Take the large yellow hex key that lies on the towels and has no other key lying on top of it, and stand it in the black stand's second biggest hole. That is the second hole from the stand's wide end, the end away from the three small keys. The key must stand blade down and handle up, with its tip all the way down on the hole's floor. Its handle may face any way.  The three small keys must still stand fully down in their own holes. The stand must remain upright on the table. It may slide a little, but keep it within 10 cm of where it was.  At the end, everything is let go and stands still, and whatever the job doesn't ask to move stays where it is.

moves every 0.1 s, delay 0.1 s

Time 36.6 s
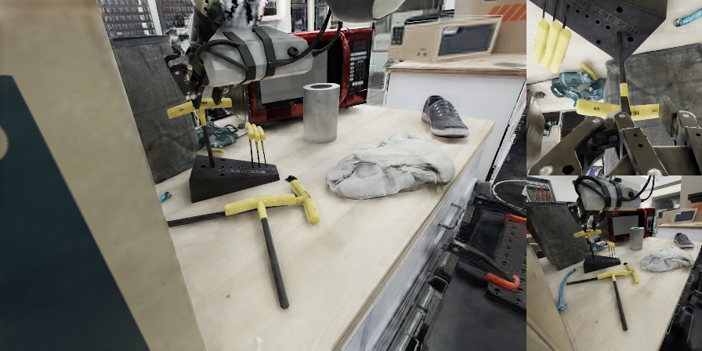C529 R474526364461574555417498444034e607433327

R510504500500501496500
R510503500500501496500
R508502500500500497500
R505500499
R503499499
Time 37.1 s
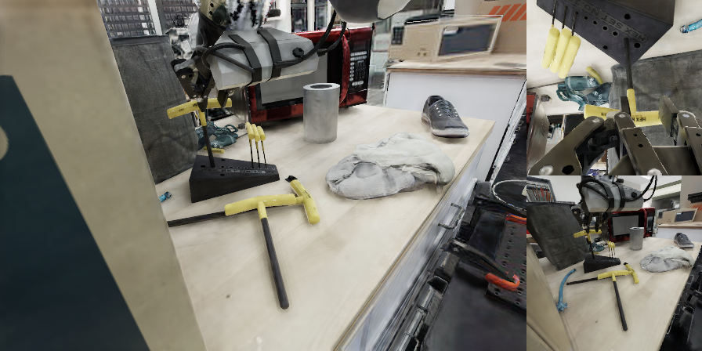C529 R476527364464576555417501444034e608433326

hold
hold
hold
hold
hold
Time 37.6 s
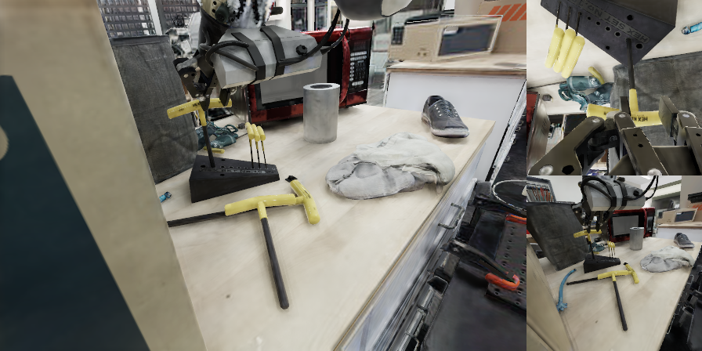C529 R477527364464576555417501444034e609433326

hold
hold
hold
hold
hold
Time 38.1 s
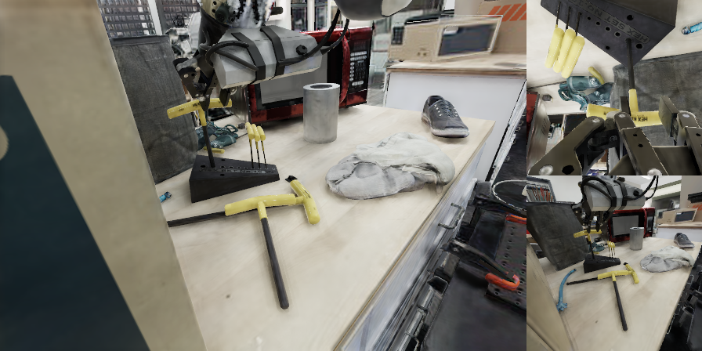C529 R477527364464576555417501444034e609433326

hold
hold
hold
hold
hold
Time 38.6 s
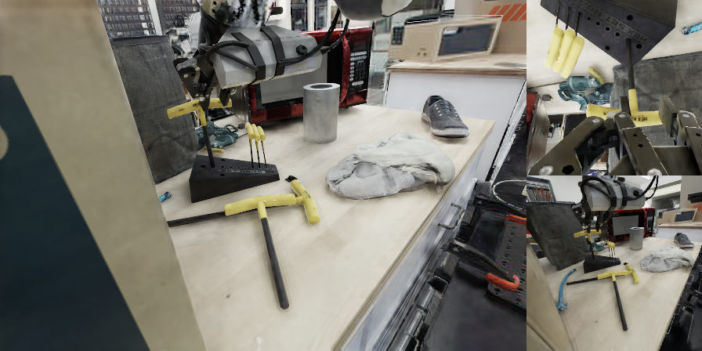C529 R477527364464576555417501444034e609433326

done
